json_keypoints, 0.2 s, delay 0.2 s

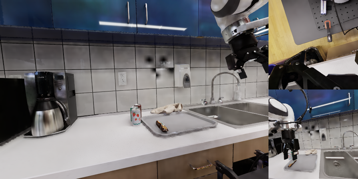R 231 -117 283, -30 -11 -95, 29 94 -20, 87. Camera -58 426 282, 97 -23 -7, -23 -97 -4
{"arm": {"points": [266.9, -104.5, 396.4, 215.3, -167.8, 293.4, 246.5, -67.2, 272.0]}}

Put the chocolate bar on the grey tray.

{"arm": {"points": [297.8, -71.5, 384.0, 252.1, -134.5, 278.0, 280.5, -32.6, 259.6]}}
